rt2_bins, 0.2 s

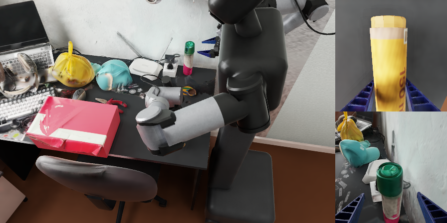R 159 -364 198, 95 -18 -26, -18 -98 0, 79. L 220 34 45, -14 -24 -96, -93 -30 21, 43. Camera 138 743 1092, 10 -60 -79, -99 -17 0

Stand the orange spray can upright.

0 128 128 128 128 128 128 59 128 128 132 124 126 128 255
